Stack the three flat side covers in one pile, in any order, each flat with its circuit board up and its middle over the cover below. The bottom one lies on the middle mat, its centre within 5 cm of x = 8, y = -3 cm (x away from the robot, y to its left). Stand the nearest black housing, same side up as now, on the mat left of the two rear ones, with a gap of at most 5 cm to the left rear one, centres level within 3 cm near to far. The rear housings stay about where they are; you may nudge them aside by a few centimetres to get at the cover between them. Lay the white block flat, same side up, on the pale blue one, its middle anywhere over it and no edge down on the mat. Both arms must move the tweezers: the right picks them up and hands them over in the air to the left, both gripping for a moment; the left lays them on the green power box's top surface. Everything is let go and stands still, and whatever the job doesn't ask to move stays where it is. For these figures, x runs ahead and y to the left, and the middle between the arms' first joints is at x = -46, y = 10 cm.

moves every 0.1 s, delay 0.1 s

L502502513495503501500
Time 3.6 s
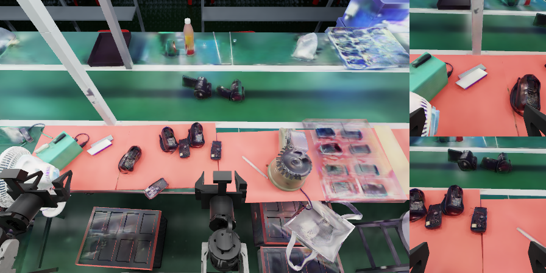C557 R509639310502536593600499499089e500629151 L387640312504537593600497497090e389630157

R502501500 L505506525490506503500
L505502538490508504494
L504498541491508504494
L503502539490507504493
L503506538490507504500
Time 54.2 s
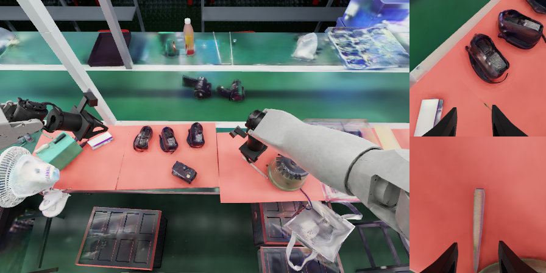C557 R546680341507599493572500569036e576566261 L411644356543580541569500427032e313568261

R501504497e500507497
R500502499e499507497
R499503498
R502503498
R502502498
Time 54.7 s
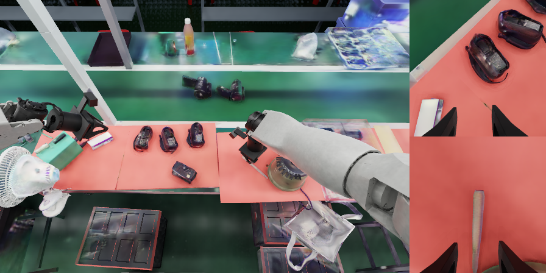C557 R545681340507600493572500570036e576567260 L411644356543580541569500427032e313568261

hold
hold
hold
hold
hold
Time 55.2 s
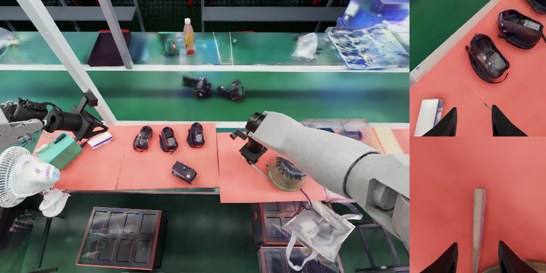C557 R546681340507599492572500570036e576567260 L411644356543580541569500427032e313568261

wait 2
R500502500500501499500
R500505499
R500505500500502500500
R499505501
R498507500500502500500
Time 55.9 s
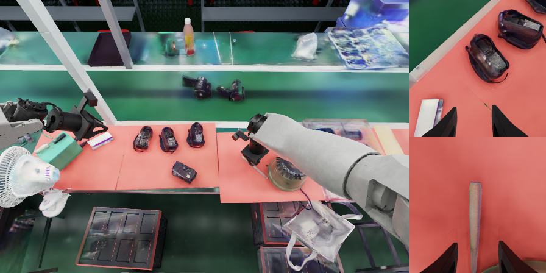C557 R548683339508599492573500568036e576568260 L411644356543580541569500427032e313568261

R496507500
R496507499
R496507500
R497506501500501500500
R497506501
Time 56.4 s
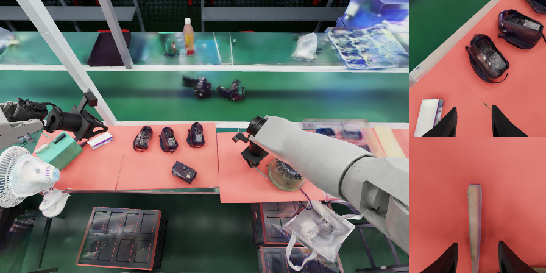C557 R548686338508599491575500566036e575570260 L411644356543580541569500427032e313568261

R496506501
R496507502
R496507502e496514496
R495507501e496516494
R496511496
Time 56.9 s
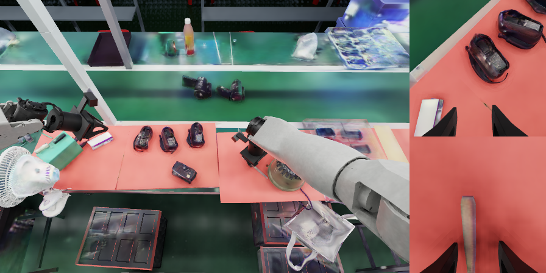C557 R547687341507600494575499566036e574573260 L411644356543580541569500427032e313568261

R499513493
R500500500500500500500
R500500500
hold
R498501500
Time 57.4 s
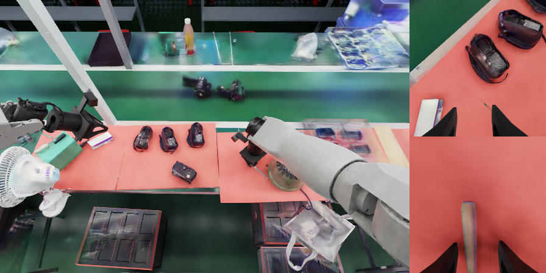C557 R547688340507599492575500566036e574574259 L411644356543580541569500427032e313568261

R498501500500499500464
R498501499500500500464
R498500500500500500479
R498500500500499500492
R498500500500499500492
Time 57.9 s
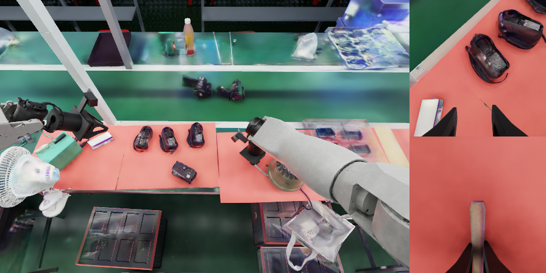C557 R547689340507599492575500566010e574574259 L411644356543580541569500427032e313568261

R499499499500500500492
R498496500
R497492502
R493484506
R489477510
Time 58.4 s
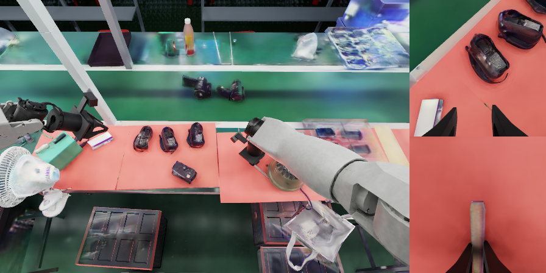C557 R547688338508599490575501566010e574571261 L411644356543580541569500427032e313568261

R491479513
R493483518503499500492
R494492510
R497498503
hold
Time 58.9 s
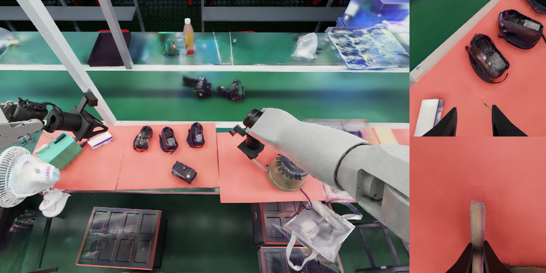C557 R545682343507599492575500566010e574566264 L411644356543580541569500427032e313568261

hold
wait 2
R491489502500500504492 L510490498499501494500
R484478504500500508492 L520481497498502488500
R478471505500500511492 L525476496498502485500
R482466509501501512492 L525477495498502485500
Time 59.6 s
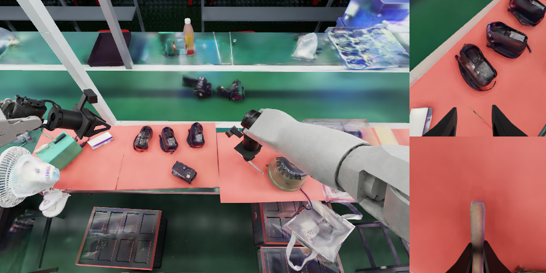C557 R538679341499599490574508567010e575566263 L417638355554575538566490426032e313569261

R481466510502501512492e511502487 L526481493498502485500
R479469506501500513492e510508485 L527483492497502486500
R477475500501500513492 L530485490497502486500
R478486488498500512492 L532485491497503485500e507516499
R477485490498500512492 L535487490497503485500e509519499
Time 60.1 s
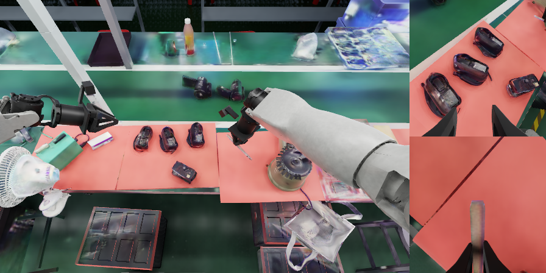C557 R526663346477597493571521567010e578564260 L430628352573560533558470424032e314571261

R474478498500500513492 L536492488497503485500
R472476499501500513492 L532496486496503485500
R472476498500500512492 L529494489497503485500
R473479496500500512492 L523494494497502485500
R472480496500500513492 L520495495497502485500
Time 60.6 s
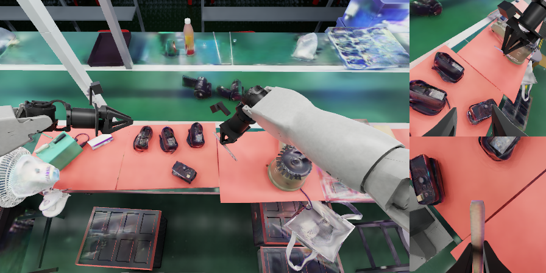C557 R511652345457590494565535568010e580565257 L445622347588540525544452424032e318579261

R471481495500500513492 L517498495497502485500
R471483493499500512492 L515499495497502485500
R470484492500500512492 L513500496497502485500e512521496
R470483493500500513492 L511500496497502485500e512522495
R471483493500500513492 L510502496497502486500
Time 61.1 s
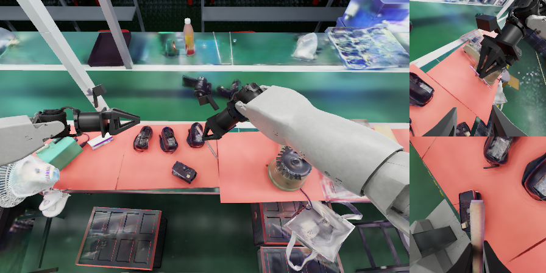C557 R494642343438578494555549568010e580566256 L451619346597515521526439425032e323586260

R472484494500500512492 L509503495496503486500
R470483494500499512492e498500502 L509501497497503485500
R469483494500499513492e497500503 L509499499497502485500
R471483495500499513492 L510499498497502485500
R473483496500499513492 L510499497497502485500
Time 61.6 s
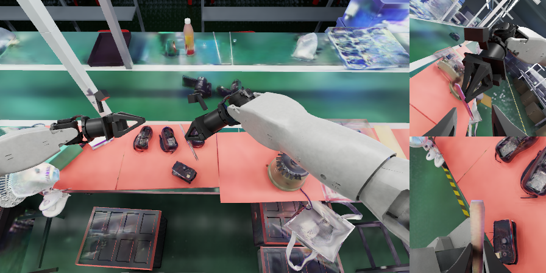C557 R481636340422563494543559568010e579568256 L454619344598491515505431428032e328593259

R477484497500500513492 L507501498498501491500
R480488497500500513492 L504502499e506509497
R484494494499499512492 Le502505497
R487496495499499512492
R490495498500500513492 L501502499
